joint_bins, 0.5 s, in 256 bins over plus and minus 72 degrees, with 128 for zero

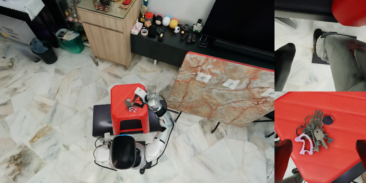R joints -83 -47 35 9 28 82 67, 347 -60 600, 28 56 -78, 88 -48 -3, 76. L joints -9 7 12 82 -1 -7 -9, 173 183 104, 43 -4 -90, 12 -99 10, 76. Camera -90 -41 1529, 48 -2 -88, -1 -100 1

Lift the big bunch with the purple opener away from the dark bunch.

122 130 135 134 140 125 120 255 128 128 128 128 128 128 128 255
